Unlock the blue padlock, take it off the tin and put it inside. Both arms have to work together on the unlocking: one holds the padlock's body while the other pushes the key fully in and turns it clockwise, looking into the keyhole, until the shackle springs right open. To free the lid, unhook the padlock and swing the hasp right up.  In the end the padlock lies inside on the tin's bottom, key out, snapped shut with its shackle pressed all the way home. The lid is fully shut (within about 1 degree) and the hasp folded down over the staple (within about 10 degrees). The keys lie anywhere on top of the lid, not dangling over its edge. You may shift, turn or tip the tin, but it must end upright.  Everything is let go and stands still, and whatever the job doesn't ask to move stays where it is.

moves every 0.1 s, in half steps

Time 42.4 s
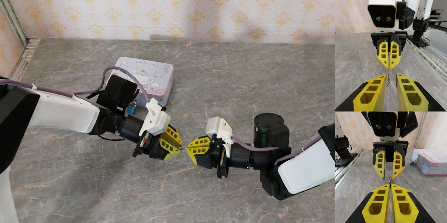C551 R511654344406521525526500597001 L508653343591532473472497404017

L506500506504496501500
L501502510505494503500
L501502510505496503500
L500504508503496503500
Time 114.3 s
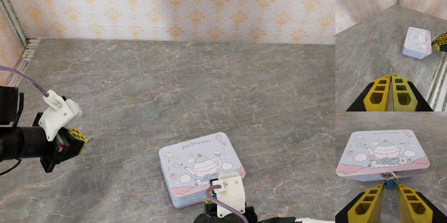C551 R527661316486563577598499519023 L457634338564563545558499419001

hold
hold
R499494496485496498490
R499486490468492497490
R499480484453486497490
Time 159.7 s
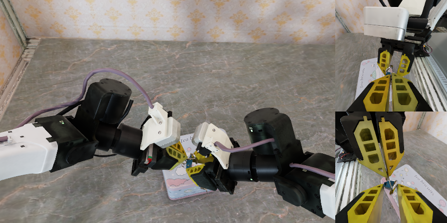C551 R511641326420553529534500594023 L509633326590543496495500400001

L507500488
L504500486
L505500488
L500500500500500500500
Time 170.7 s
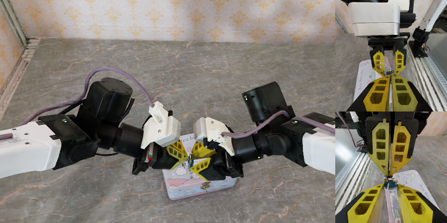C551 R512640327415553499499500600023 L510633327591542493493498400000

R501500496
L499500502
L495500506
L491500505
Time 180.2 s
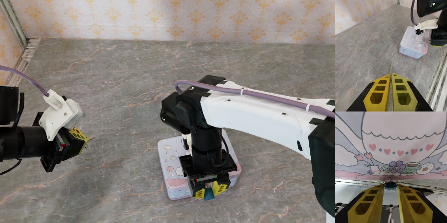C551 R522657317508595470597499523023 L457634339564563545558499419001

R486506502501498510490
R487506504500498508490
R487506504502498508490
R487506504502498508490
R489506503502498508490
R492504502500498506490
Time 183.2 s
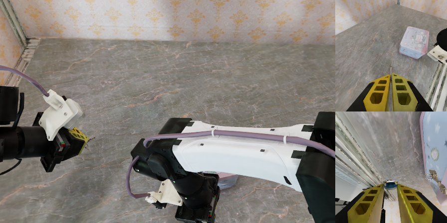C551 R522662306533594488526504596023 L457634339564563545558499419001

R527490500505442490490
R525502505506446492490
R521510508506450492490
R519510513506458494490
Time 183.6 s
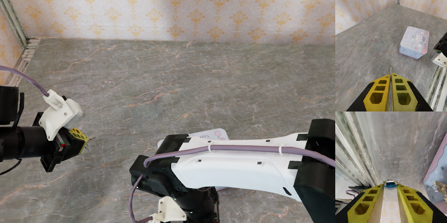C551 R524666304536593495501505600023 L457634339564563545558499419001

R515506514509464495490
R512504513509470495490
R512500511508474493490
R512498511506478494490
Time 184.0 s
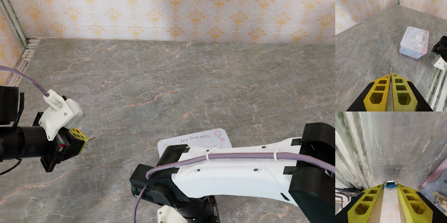C551 R524669305536593501487504599023 L457634339564563545558499419001

R514500512506480494490
R517502509506482492490
R517498507508484491490
R515492508508488491490
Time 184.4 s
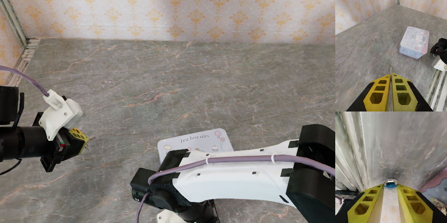C551 R524672305535594504479503598023 L457634339564563545558499419001

R517488507505492490490
R519486509505496490490
R521486506505496490490
R521486506505498490490
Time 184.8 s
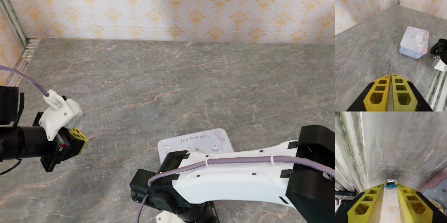C551 R523672306535594506477502597023 L457634339564563545558499419001

R518486505505498490490
R517488501502498491490
R516488497500500494490
R511490497
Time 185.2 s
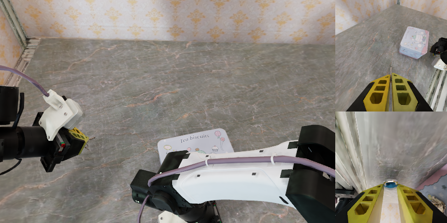C551 R525671306538592508476501597023 L457634339564563545558499419001

R507492496
R503494497
R500494500
R498496501
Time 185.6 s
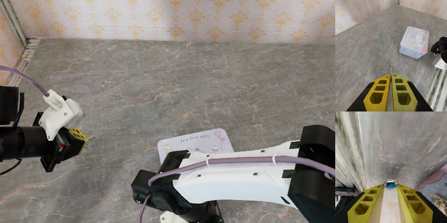C551 R526670306539592508476502597023 L457634339564563545558499419001

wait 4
R498506501
R498510501
R498514501
R498518501
R496522501
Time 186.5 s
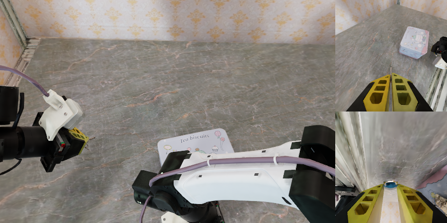C551 R527671306539592507476502597023 L457634339564563545558499419001

R494524502
R490528503
R489530503
R489528503
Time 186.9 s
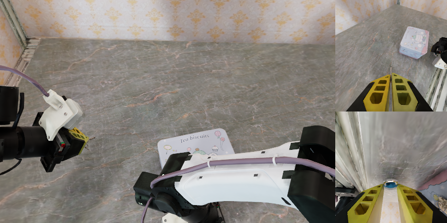C551 R527672306539592508476502597023 L457634339564563545558499419001

R489526503
R490524503
R490522503
R492522502
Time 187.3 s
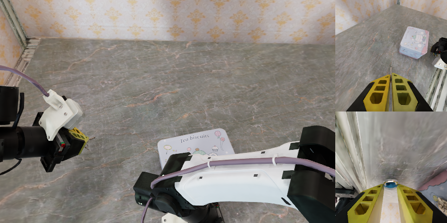C551 R527672306538592508476501597023 L457634339564563545558499419001

R492522502
R494522502
R496516501
R500500500
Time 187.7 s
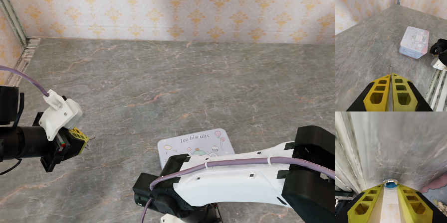C551 R526673306538592508476501597023 L457634339564563545558499419001

hold
hold
hold
R500500500500500500506
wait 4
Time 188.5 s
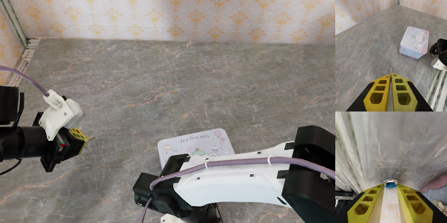C551 R526673306538592508476501597023 L457634339564563545558499419001

R500500500500500500515
R500500500500500500515
R500500500500500500509
hold
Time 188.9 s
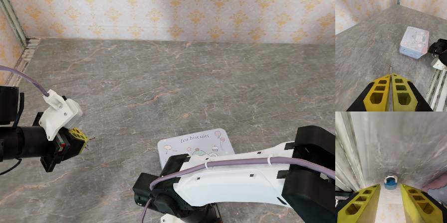C551 R526673306538592508476501597037 L457634339564563545558499419001

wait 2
R500496500
R500492500501502504500
R500470500507508510500
R498448501512512519500
R496438501518520530500
R494436502522526537500
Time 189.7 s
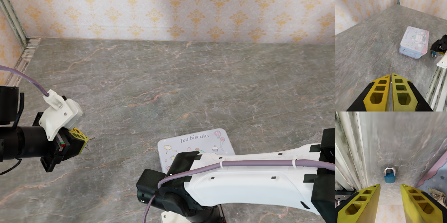C551 R526668306531594511481494598037 L457634339564563545558499419000

R496454501524530539500
R491472505525532542500
R486480508527532546500
R479480513530534550500
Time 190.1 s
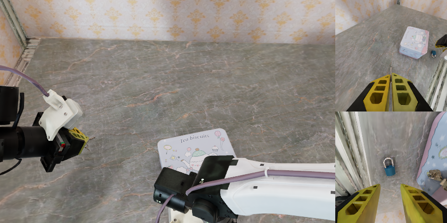C551 R528665305518597518496483598037 L457634339564563545558499419000

R474476516530534551500
R470476519533534553500
R470474519535534552500
R468472520535534554500
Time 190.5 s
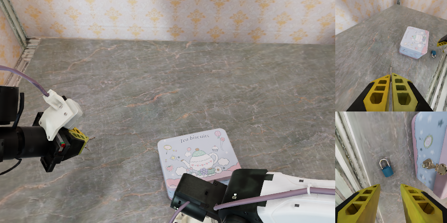C551 R529665305503596527514472595037 L457634339564563545558499419000

R468468524535534554500
R466466527536536556500
R466464527536536556500
R468464526536536558500
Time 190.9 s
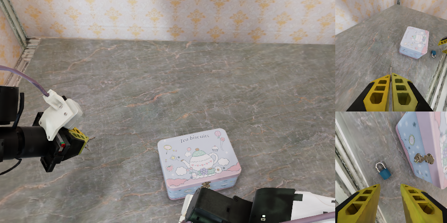C551 R528664305490591540532465588037 L457634339564563545558499419000

R468460526536536558500
R467458529537536560500
R466458531535536560500
R468460531535538560500
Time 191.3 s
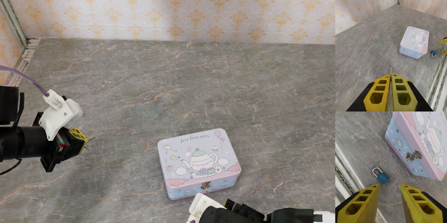C551 R528664306480582554550461578037 L457634339564563545558499419000

R468462533535536560500
R467464535535536560500
R467464537533536561500
R465462538534534563500
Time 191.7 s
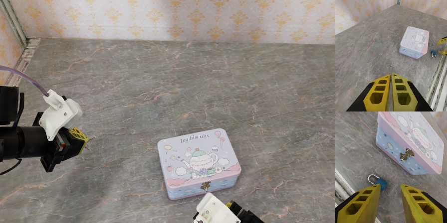C551 R527665308475571566565462565037 L457634339564563545558499419000

R467464535534534563500
R468466533533532561500
R468464533531532562500
R468460533532532563500
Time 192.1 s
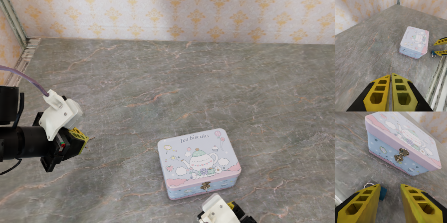C551 R527668311473558577577466553037 L457634339564563545558499419000

R468456531532534565500
R469456528533532567500
R469454528532532570500
R475456528532532570500
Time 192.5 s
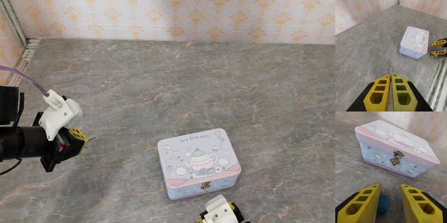C551 R525669314474543586588474540037 L457634339564563545558499419000

R477458526531532568500
R480458523531532568500
R484458515523524556500
R488458510515516543500
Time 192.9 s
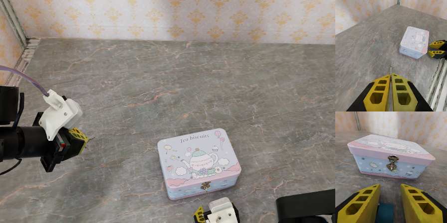C551 R524669317478528593595486527037 L457634339564563545558499419000

R489462505509508535500
R493466504507506529500
R495472504505506524500
R495474504506506519500
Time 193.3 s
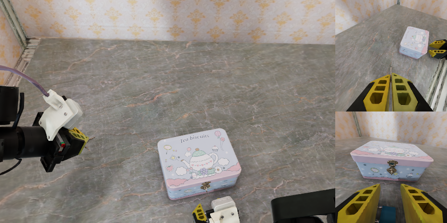C551 R523667317477524594596493525037 L457634339564563545558499419000

R495478504505506515500
R496482501503504511500
R496488501502502508500
R496492499
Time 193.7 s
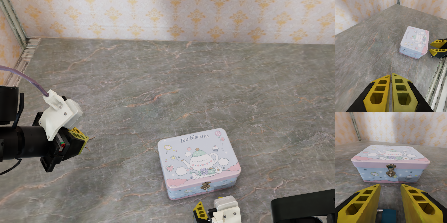C551 R523665317478522595597497523037 L457634339564563545558499419000

R496494499
R496498499
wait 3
R493504512498500501500
R491508526496500499500
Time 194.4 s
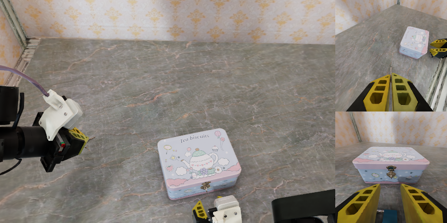C551 R523664318478521595597500522037 L457634339564563545558499419000

R489510533493498498500
R489518533492496494500
R486522523493492492500
R482522518495490489500
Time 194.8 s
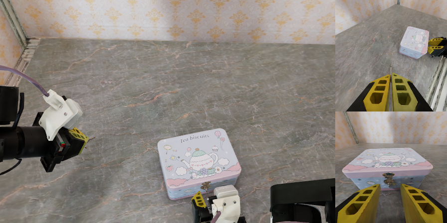C551 R523664323480522595598502520037 L457634339564563545558499419000

R484518515495490491500
R484514517496490493500
R486514517496492493500
R487516519497492490500
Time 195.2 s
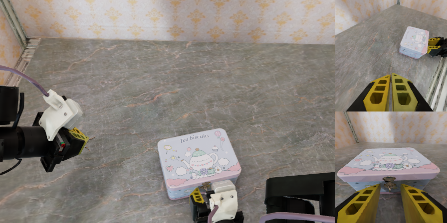C551 R522664325479523595598503521037 L457634339564563545558499419000

R487516512497492490500
R488516508497492490500
R491514505498492492500
R493514504498494492500
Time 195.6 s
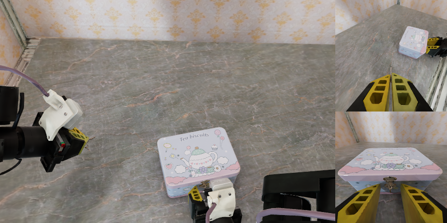C551 R521665326479523595598502521037 L457634339564563545558499419000

R493514504498494492500
R493514504498494492500
R494512502498494494500
R496506501
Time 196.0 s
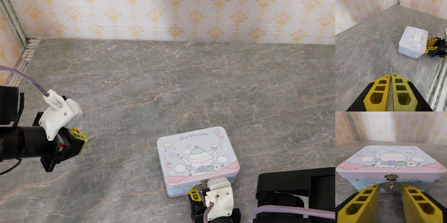C551 R520666327477525594597499523037 L457634339564563545558499419000

R496502499
hold
hold
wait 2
R502500501500502500495
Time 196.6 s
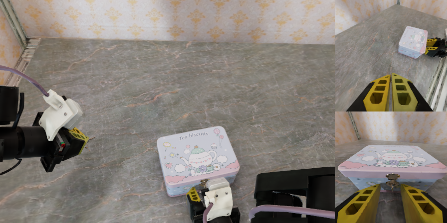C551 R520666327476525594597499524036 L457634339564563545558499419000

R504498501500502500495
R505498503500502500493
R507498502500502500495
R507498502499502498487
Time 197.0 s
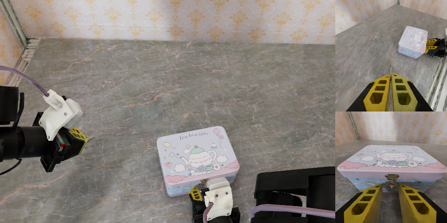C551 R520666327477525594597499524025 L457634339564563545558499419000

R506498500500500500489
R504498501500500500494
R504498501500500500495
R504498499500500500495
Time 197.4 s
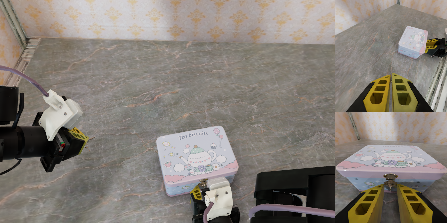C551 R520666327477525594597499524022 L457634339564563545558499419000

R504498499500500500505
R504498499
R504498499
R504498499
R504498499
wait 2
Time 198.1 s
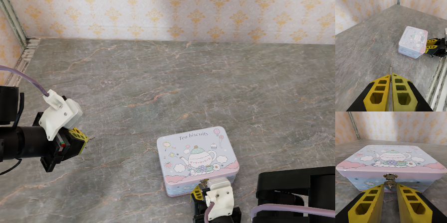C551 R520666327476525594597499525022 L457634339564563545558499419000

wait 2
R502498499484502496500
R503498495470502492500
R502502493457502488500
R502520491449502482500
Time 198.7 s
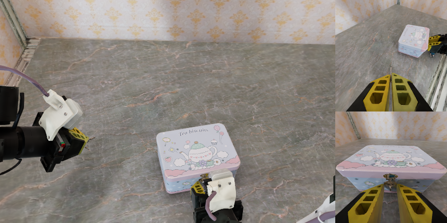C551 R520661327476534591597503525022 L457634339564563545558499419000

R508538485440500474500
R515544481437500473500
R516536478438500475500
R513532475437502479500
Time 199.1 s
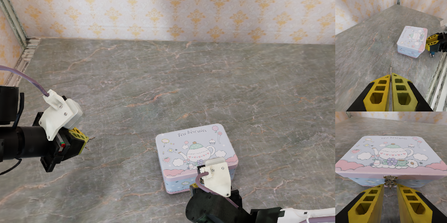C551 R520663327480558579597501525022 L457634339564563545558499419000

R511524476438502481500
R511518476438502481500
R511512476440502481500
R511510474440500481500
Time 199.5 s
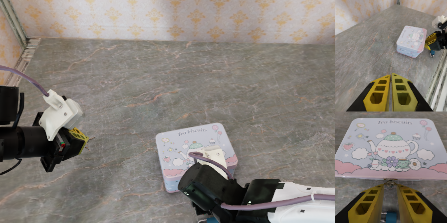C551 R520662326484578561597501524022 L457634339564563545558499419000

R512514471439500479500
R512518469437500479500
R512516469437500479500
R512512471437498479500
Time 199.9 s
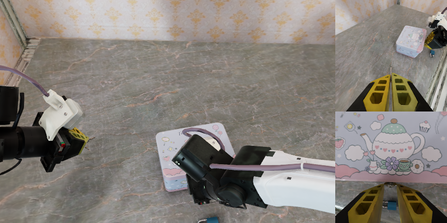C551 R520662326489592539598502522022 L457634339564563545558499419000

R512510471437496479500
R513508469437496477500
R513506467437494477500
R514504464435494478500
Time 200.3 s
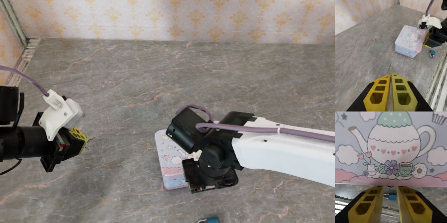C551 R519662326495599515598502521022 L457634339564563545558499419000

R514506464451496482500
R516508464464496486500
R518508463475496487500
R515508468479496487500
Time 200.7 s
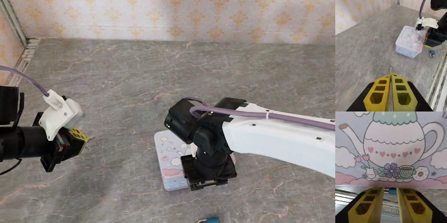C551 R520662325497600504598503522022 L457634339564563545558499419000

R515508473482498489500
R514508477484498488500
R513508479484498490500
R513506481489498491500
